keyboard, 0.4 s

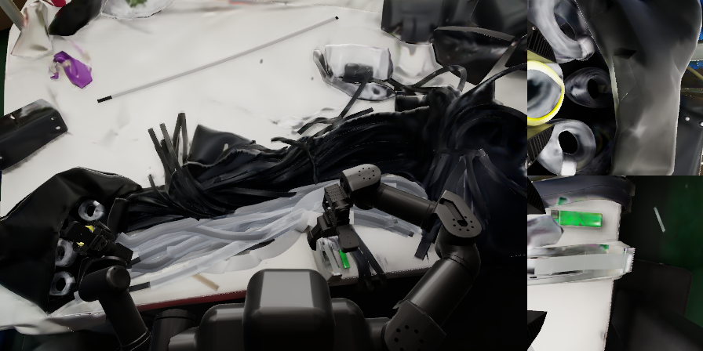R 229 1113 250, 4 94 -34, -97 -4 -23, 93. L -593 1117 290, -73 57 38, 46 -1 89, 64. Camera 1207, 1 91 42, 100 -1 0

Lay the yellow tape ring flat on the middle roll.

R> d4 f34 w2 q1 x1 L> a1 f10 x11
